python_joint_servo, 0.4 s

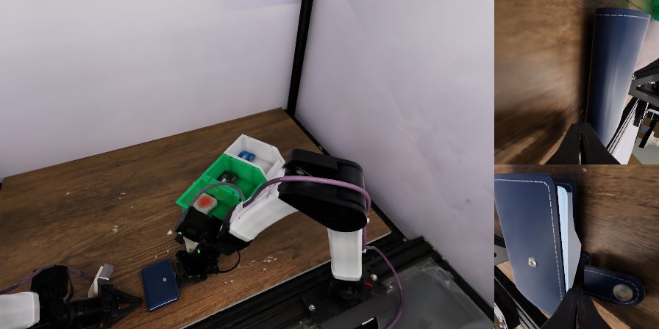R joints 53 106 47 2 -26 57, 180 52 17, -5 65 -76, 5 -75 -65, 0. L joints -3 90 21 -14 56 -10, 177 161 16, 3 -82 -57, 5 -57 82, 0. Camera -117 0 707, 64 -27 -72, -39 -92 0
right.servo_j([0.923, 1.842, 0.818, 0.035, -0.456, 0.997])
right.gripper.move(0.000)
left.servo_j([-0.051, 1.575, 0.361, -0.240, 0.978, -0.175])
left.gripper.move(0.000)

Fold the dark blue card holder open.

right.servo_j([0.943, 1.852, 0.867, 0.005, -0.440, 1.020])
left.servo_j([-0.051, 1.573, 0.354, -0.235, 0.975, -0.181])
